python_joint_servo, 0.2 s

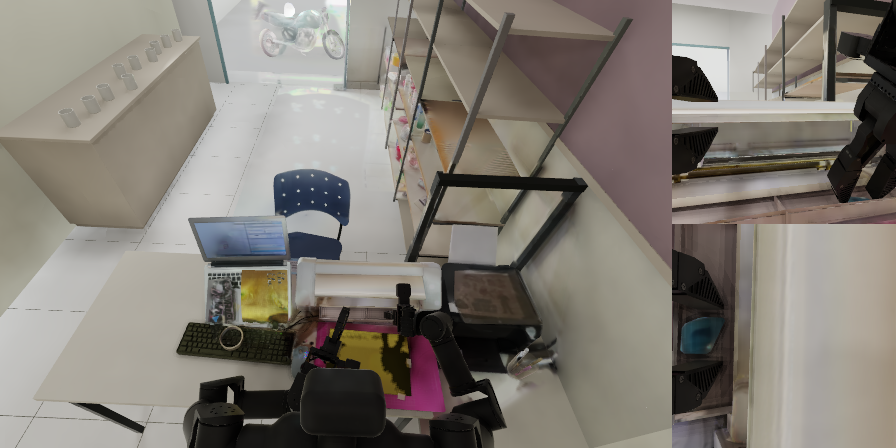R joints -23 -34 17 -100 -85 65 -54, 536 -243 109, 52 1 -85, 3 -100 0, 50. L joints -31 32 -86 -119 -62 67 -3, 471 -30 230, 95 -31 -1, -1 0 -100, 25. Camera -83 18 1293, 69 0 -73, 3 -100 3
right.servo_j([-0.404, -0.588, 0.290, -1.753, -1.476, 1.142, -0.934])
right.gripper.move(0.050)
left.servo_j([-0.538, 0.552, -1.497, -2.078, -1.081, 1.166, -0.048])
left.gripper.move(0.025)

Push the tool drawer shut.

right.servo_j([-0.386, -0.598, 0.253, -1.818, -1.521, 1.150, -0.983])
left.gripper.move(0.026)
